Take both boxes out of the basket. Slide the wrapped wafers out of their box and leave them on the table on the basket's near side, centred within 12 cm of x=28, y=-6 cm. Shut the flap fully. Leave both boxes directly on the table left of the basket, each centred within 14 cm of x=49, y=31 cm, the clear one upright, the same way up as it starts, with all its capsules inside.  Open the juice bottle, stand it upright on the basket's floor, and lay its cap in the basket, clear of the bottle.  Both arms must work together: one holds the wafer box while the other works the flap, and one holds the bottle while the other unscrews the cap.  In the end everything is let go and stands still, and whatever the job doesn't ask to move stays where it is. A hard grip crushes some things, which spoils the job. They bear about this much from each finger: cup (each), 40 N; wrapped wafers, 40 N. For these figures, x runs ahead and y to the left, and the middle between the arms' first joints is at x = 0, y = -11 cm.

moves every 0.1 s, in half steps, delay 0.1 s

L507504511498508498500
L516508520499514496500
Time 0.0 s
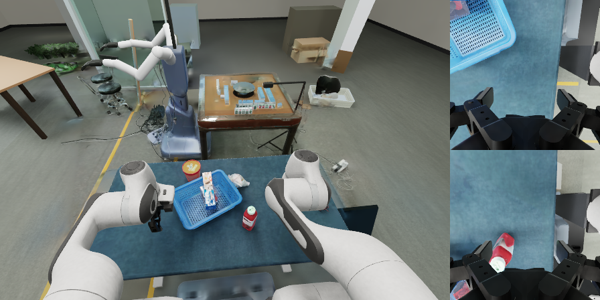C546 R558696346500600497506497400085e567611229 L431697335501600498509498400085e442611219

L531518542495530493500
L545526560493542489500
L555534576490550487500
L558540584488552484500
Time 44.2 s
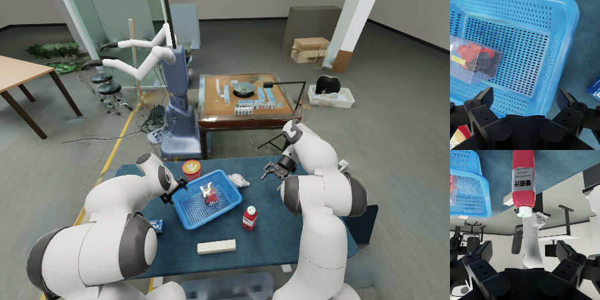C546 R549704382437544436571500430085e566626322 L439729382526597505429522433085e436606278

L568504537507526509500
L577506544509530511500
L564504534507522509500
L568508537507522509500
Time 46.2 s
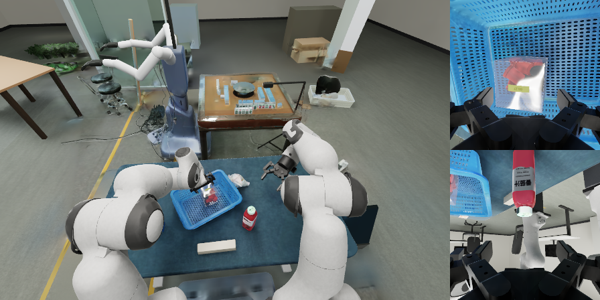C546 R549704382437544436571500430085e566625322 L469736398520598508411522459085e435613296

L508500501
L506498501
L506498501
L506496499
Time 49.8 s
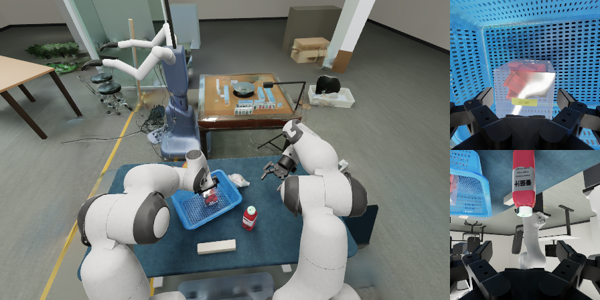C546 R549704382437544436571500430085e566625322 L474742398510599506410512459085e438616300

L506528519488496519500
L502526518490496513500
L500528518491496509500
L498530516493496505500
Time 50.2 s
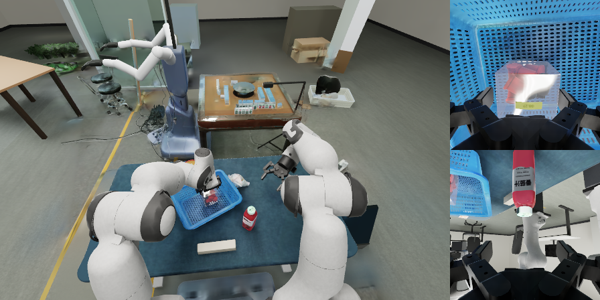C546 R549704382437544436571500430085e566625322 L475744398502600502409503458085e440618303

L496528516494498503500
L498524514496498503500
L500518514
L502514514
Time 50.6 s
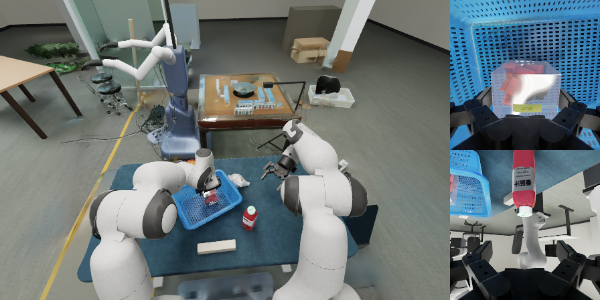C546 R549704382437544436571500430085e566625322 L474746399501600501409501458085e440619304

L504512515
L502510512
L502510512
L501508508
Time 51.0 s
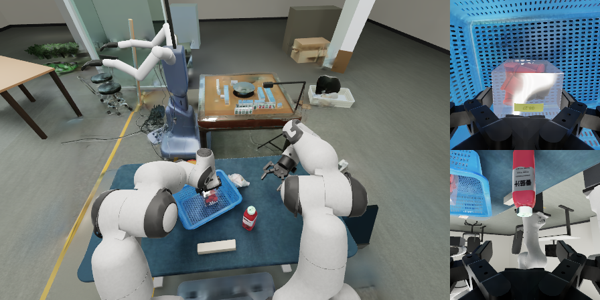C546 R549704382437544436571500430085e566625322 L474747400500600500409500458085e441620305

L501506506
hold
hold
L500496498
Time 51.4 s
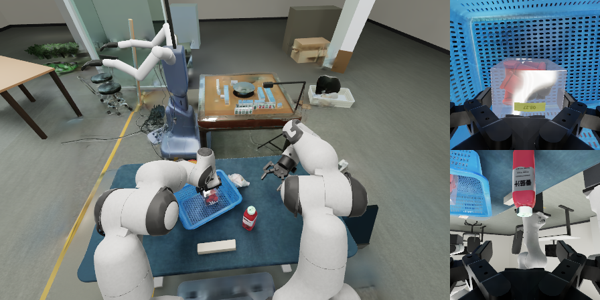C546 R549704382437544436571500430085e566625322 L474748401499600499410499457085e441621307

L501496496
L499496496
L499496496
L499496496
L499496496
L499496496
L499496496
L499496496
L499496496
L499498496
L499498496
L499500496
L499500494
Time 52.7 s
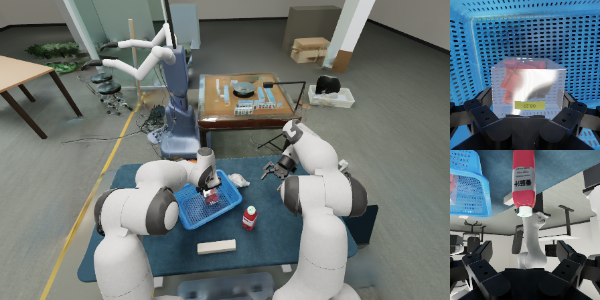C546 R549704382437544436571500430085e566625322 L474748401499600500410499457085e441621307

L499502496
hold
hold
L500500500500500498460
L500498500500500498460
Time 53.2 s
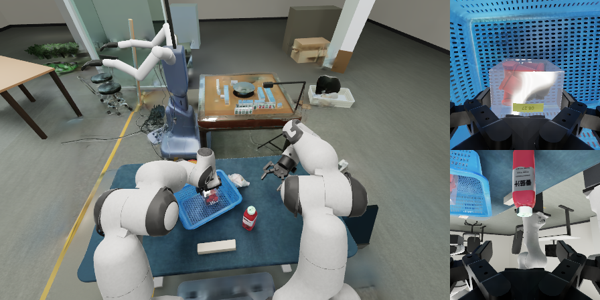C546 R549704382437544436571500430085e566625322 L474748400499600499409499457083e441621307

L500498502500500498460
L500500500500500498460
L500500502500500498460
L502498502500500498460
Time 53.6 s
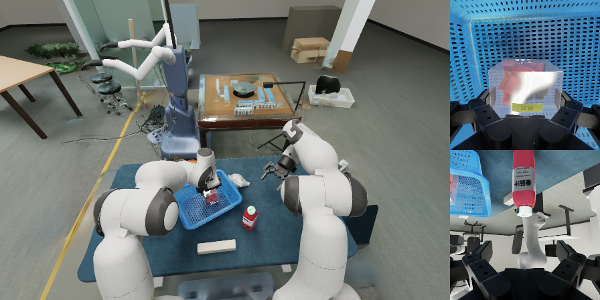C546 R549704382437544436571500430085e566625322 L474748400499600499410499457078e441621306

L502484502
L504472502
L504440502
L504414501
L502378498
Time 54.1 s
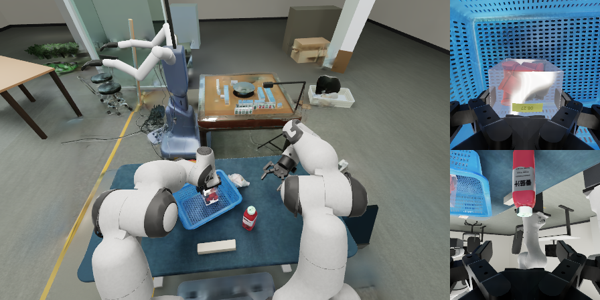C546 R549704382437544436571500430085e566625322 L474744401500600500410500456078e441619304

L502352498
L492338499
L484336498
L456376494
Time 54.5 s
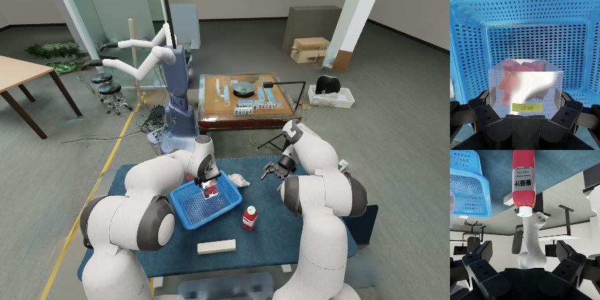C546 R549704382437544436571500430085e566625322 L473724400500600500410500456078e441613296

L435416492
L417452489
L437480490
L433496487
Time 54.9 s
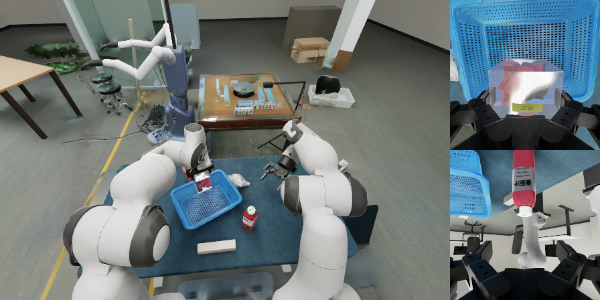C546 R549704382437544436571500430085e566625322 L466710400499600501410500456078e441609288

L432502483
L420502482
L434498483
L427496485
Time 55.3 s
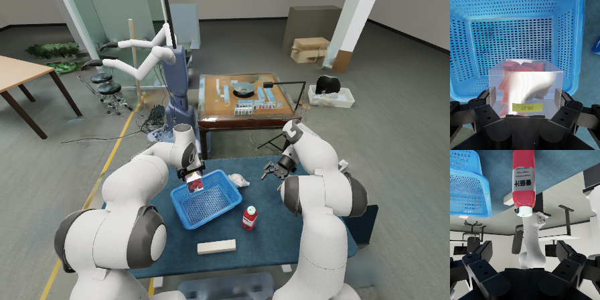C546 R549704382437544436571500430085e566625322 L453710398499600499410499456078e439608285

L425496484
L417496483
L435496488
L431498487
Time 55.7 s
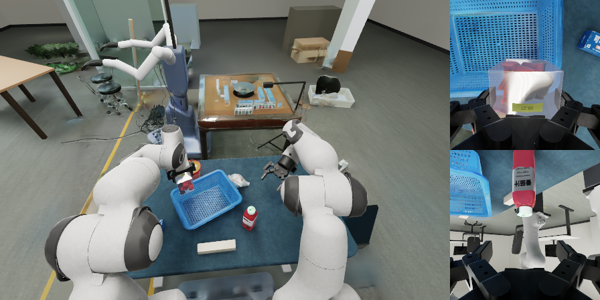C546 R549704382437544436571500430085e566625322 L441710396499600499410499456078e437607283

L429498489
L419498488
L435498492
L431498491
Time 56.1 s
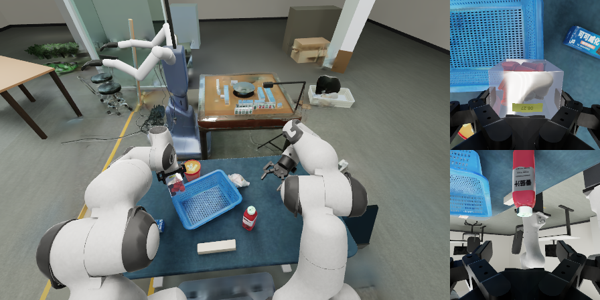C546 R549704382437544436571500430085e566625322 L429710394499600498410499456078e436607282

L426498493
L418500492
L434500496
L430500495
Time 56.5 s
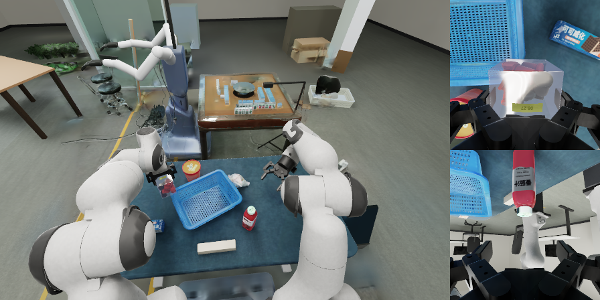C546 R549704382437544436571500430085e566625322 L418710392499600498410499456078e434607281

L428500495
L418500493
L434500498
L430506499
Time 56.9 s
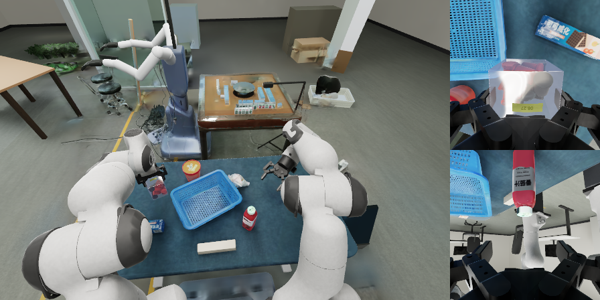C546 R549704382437544436571500430085e566625322 L406711389499600498410498456078e432607280

L427514501
L419520502
L425548504
L436572508
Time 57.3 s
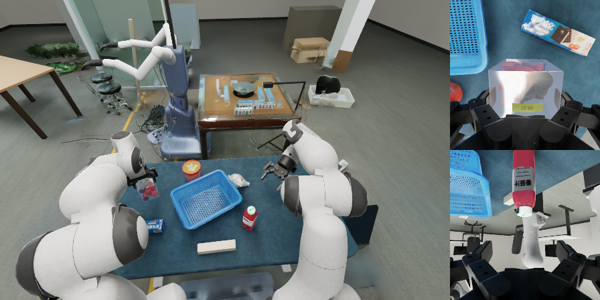C546 R549704382437544436571500430085e566625322 L397711387499600498410499456078e430607280

L452584512
L472596515
L486602516
L492594515
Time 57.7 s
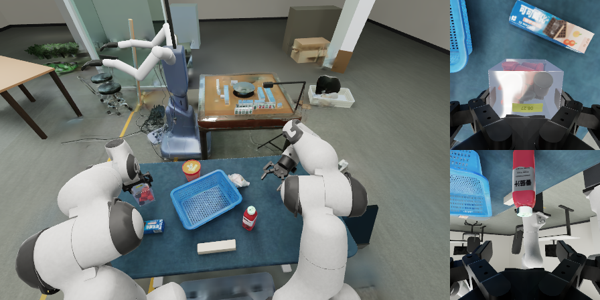C546 R549704382437544436571500430085e566625322 L388722386501600499410500456078e426609284

L492594513
L492588513
L490580513
L490566513
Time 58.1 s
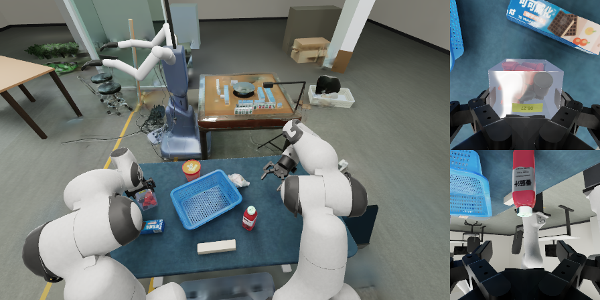C546 R549704382437544436571500430085e566625322 L389735386502600499410501456078e422612290

L490556513
L490546515
L490540515
L492536513
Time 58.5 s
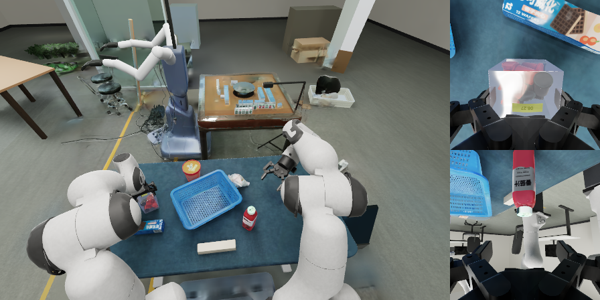C546 R549704382437544436571500430085e566625322 L388742386502600499410501457078e420614293

L492532513
L492530513
L492530513
L492530513e501516526
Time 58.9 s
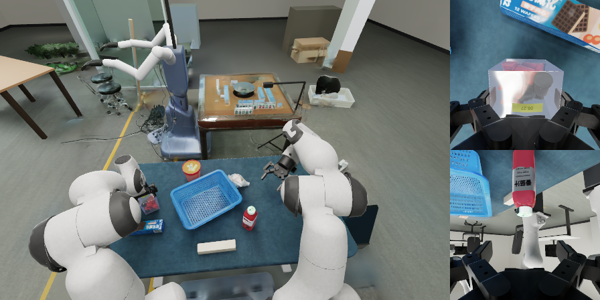C546 R549704382437544436571500430085e566625322 L388745386502600499410501457078e419615295

L493528511e503514525
L494524511
L498518514
L500514514
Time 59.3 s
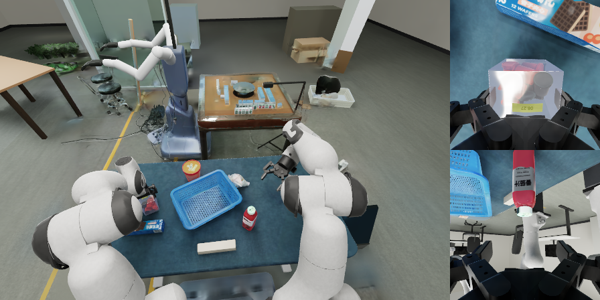C546 R549704382437544436571500430085e566625322 L387747386501600499410500457078e419616296

L498512514
L498512514
L498512514
L500510512
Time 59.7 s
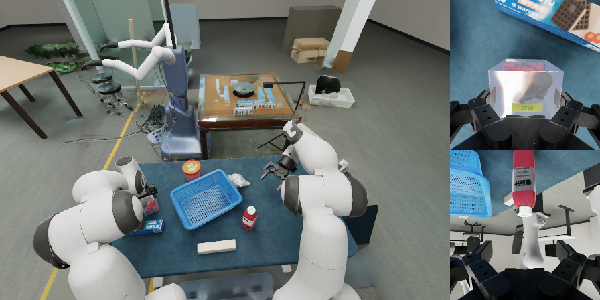C546 R549704382437544436571500430085e566625322 L387748386500600499410500457078e420616296

L501508510
L499504508
L497502508
L497502506
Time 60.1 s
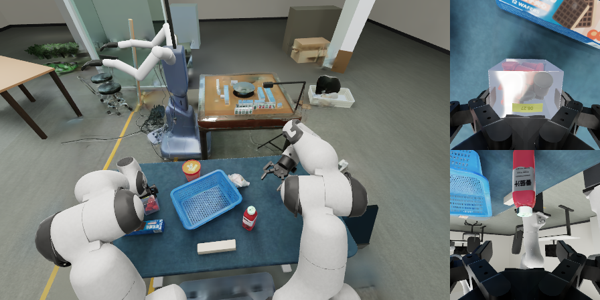C546 R549704382437544436571500430085e566625322 L388749387500600500410500457078e420617297

L497502506
L498502504
hold
hold
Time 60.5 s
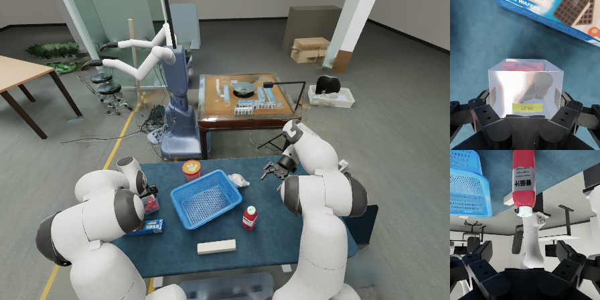C546 R549704382437544436571500430085e566625322 L387749388500600500410500457078e420617298

hold
hold
hold
L500502498498500500514
L500502498498500500507
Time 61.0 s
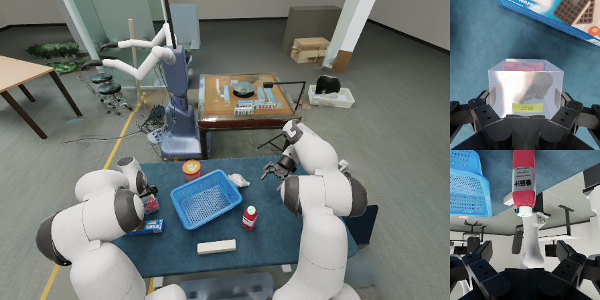C546 R549704382437544436571500430085e566625322 L387749388500600500410500457078e420617298

L500502498498500500507
L501500496
L500482498
L500466498
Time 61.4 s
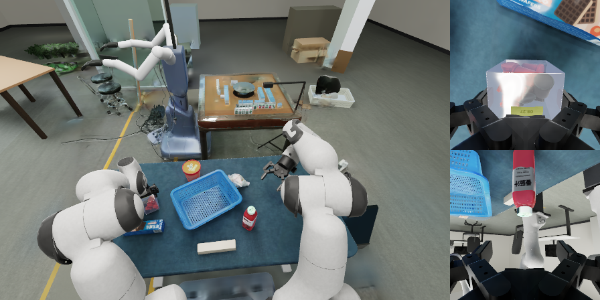C546 R549704382437544436571500430085e566625322 L387750388500600499410500457085e419618299

L500448498
L503434494
L513414492
L526398489
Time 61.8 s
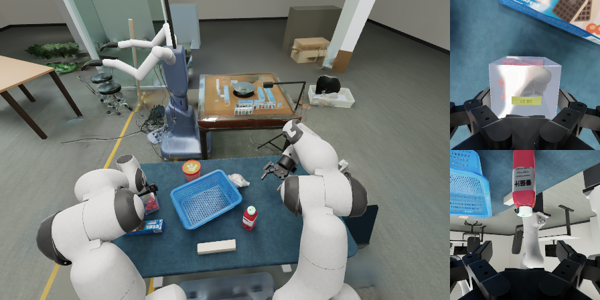C546 R549704382437544436571500430085e566625322 L386746389500600499410499457085e420617297

L530408490
L540406489
L548406488
L552402487
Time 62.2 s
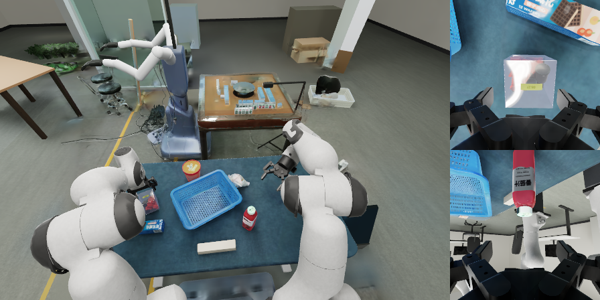C546 R549704382437544436571500430085e566625322 L389734390500600499409499458085e423613292

L544422486
L555428483500500500477
L568436476500502500477
L584438475500502500481
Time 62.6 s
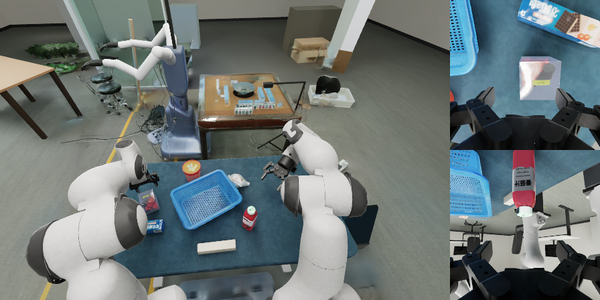C546 R549704382437544436571500430085e566625322 L395724390500600499408500460077e427610287

L568452472500500500489
L577464464500502502500
L582476456500504502500
L595482452500506502500
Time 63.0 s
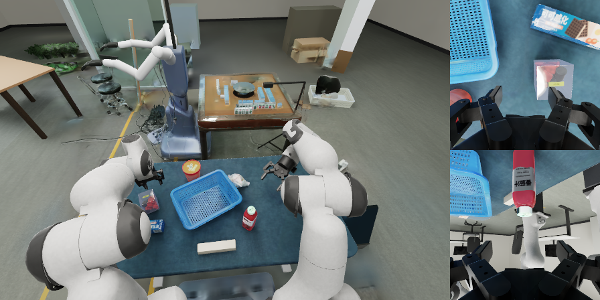C546 R549704382437544436571500430085e566625322 L405718391500600499407500464062e431608284

L576484455
L579486454500506502500
L581488452500506502500
L591490449500508502500
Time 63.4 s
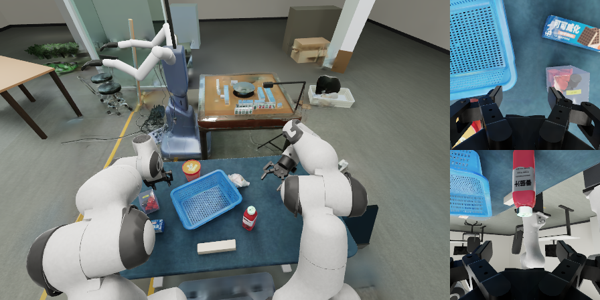C546 R549704382437544436571500430085e566625322 L417717388500600499405500469062e434606280

L572492455
L575492453502504502500
L577492453502506502500
L587492453502508502500
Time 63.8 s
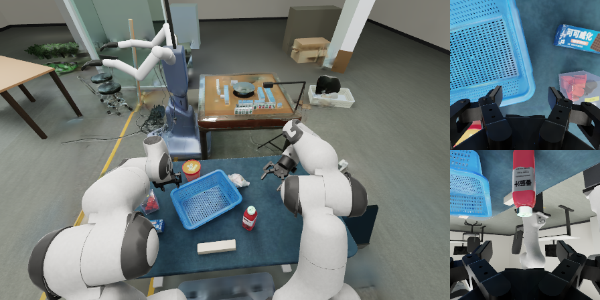C546 R549704382437544436571500430085e566625322 L428717386501600498403500475062e437605277

L568494458504504502500
R498508498 L572494457504504502500
R499516496 L574494457504506502500
R497522496 L584496456504508502500
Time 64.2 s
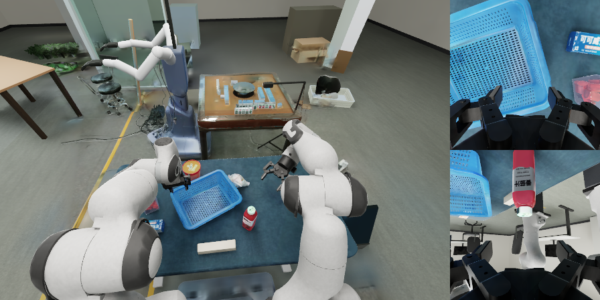C546 R549704382437544436571500430085e566625322 L440716383501600498402501481062e440605275

R497520496 L566496460504504502500
R495534491 L568496460503504504500
R492546487502498500500 L570496461505506505500
R490558483 L580498458506508503500
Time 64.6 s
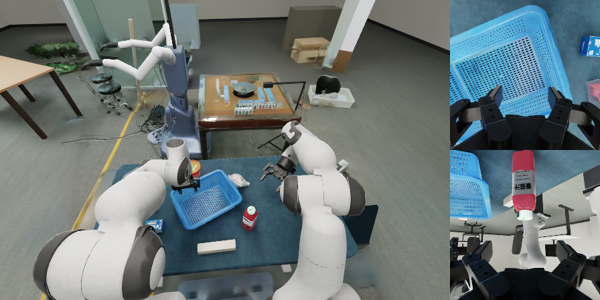C546 R549707382437544436571499429085e566627323 L452716380501600497401501487062e442604273

R492550481 L563498462506504503500
R491552479 L565498462506504503500
R491554479 L567498462506504503500
R489560476504494502500 L578498462506506503500
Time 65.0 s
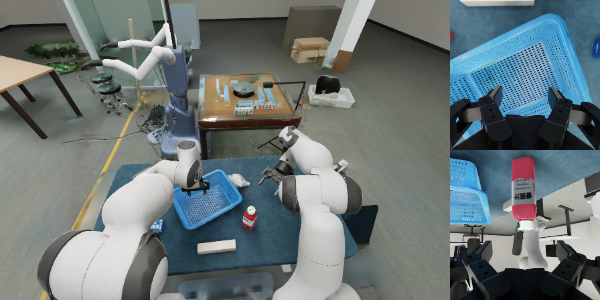C546 R548715381437544436571498429085e566628325 L464716377501600497400501493062e444604271

R491546479504494502500 L559500465504504502500
R489548476504494502500 L563500464506504503500
R489550478504496501500 L565500464506506503500
R487556476504496501500 L575500463506508503500
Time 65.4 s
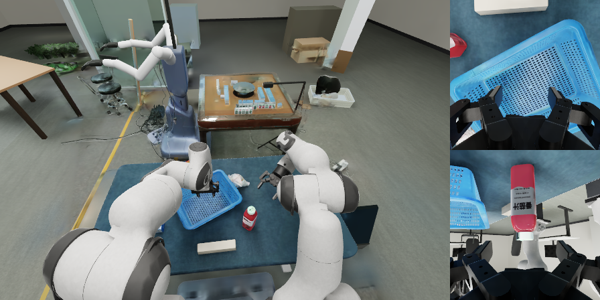C546 R547721380438543435571498430085e565630326 L474716375501600497400501498062e446604270

R489544478504496501500 L559500467506504503500
R489544476506496503500 L562500470504504502500
R487546476506496503500 L566500472504506502500
R487550474506498503500 L578500472504508502500
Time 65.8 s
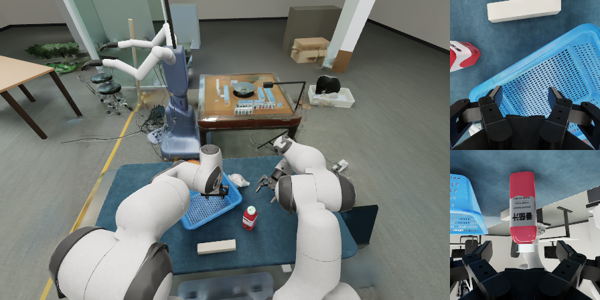C546 R545728378438544435572498430085e564631328 L486716371501600498400501504062e448604270

R489540476 L561500478504504502500
R489534478 L567500480504504502500
R490528483 L571502483504506502500
R488526484 L581504482504508502500
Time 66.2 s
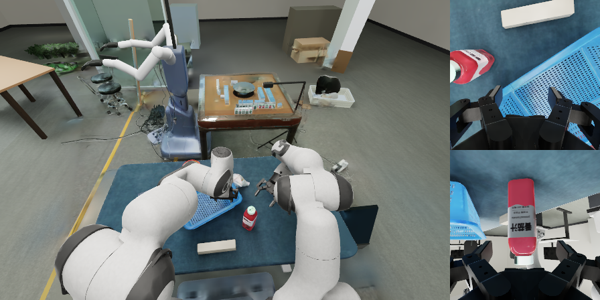C546 R544734376438544434572498431085e563632328 L497715368501600498400501510062e449604269

R490520487 L564506486504506502500
R491514489 L566506486503506504500
R493508489 L568506487503508504500
R493506491 L576506486503508504500
